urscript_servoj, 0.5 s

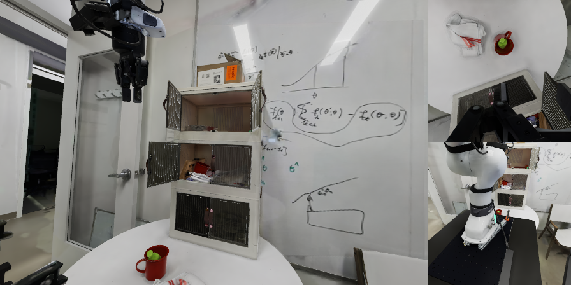R joints 0 -36 -2 -156 10 133 4, 400 10 633, 22 12 -97, 19 97 17, 56. Camera 104 -374 514, 91 41 2, 41 -91 4
servoj([-0.0030, -0.6245, -0.0381, -2.7293, 0.1747, 2.3268, 0.0688])
rq_move(91)

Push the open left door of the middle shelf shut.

servoj([0.1557, -0.4649, 0.0349, -2.8648, 0.2743, 2.8722, 0.0381])
rq_move(255)
